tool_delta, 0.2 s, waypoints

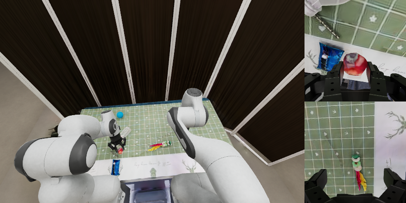R 184 747 422, -1 100 3, 6 3 -100, 85. L -263 963 346, 17 88 -45, 93 0 36, 34. Camera 1064, -1 76 65, 100 2 0

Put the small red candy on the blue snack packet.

L468460530509500516466
